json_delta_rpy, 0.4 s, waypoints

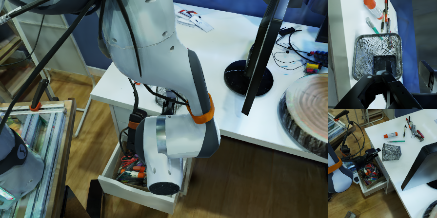R 421 216 108, 12 96 -24, 20 22 96, 46. Camera 362 -338 748, 5 63 -78, 100 -9 0

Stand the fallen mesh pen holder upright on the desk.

{"arm": {"position": {"x": 9.3, "y": 69.4, "z": -17.8}, "rotation": {"roll": 1.0, "pitch": -0.6, "yaw": -3.1}, "grip": 0.53}}
